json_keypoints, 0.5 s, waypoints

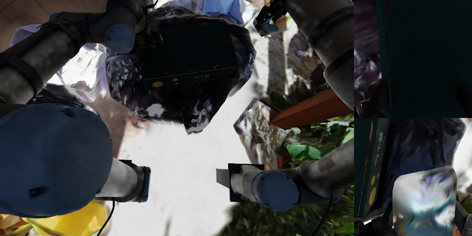R 656 -351 640, 0 9 -100, 46 -88 -8, 72. L 542 150 586, 7 -7 -100, 23 -97 8, 88. Camera 72 -2 1202, 27 3 -96, 3 -100 -2
{"right": {"points": [656.0, -361.8, 759.6, 634.5, -309.7, 644.0, 677.2, -391.4, 636.3]}, "left": {"points": [534.5, 158.6, 705.2, 554.6, 97.9, 590.3, 530.2, 202.3, 581.3]}}

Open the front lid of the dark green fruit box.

{"right": {"points": [655.9, -361.8, 759.8, 643.8, -327.5, 642.5, 667.9, -373.6, 638.1]}, "left": {"points": [534.5, 158.5, 699.0, 554.3, 97.9, 583.9, 529.8, 202.2, 575.0]}}
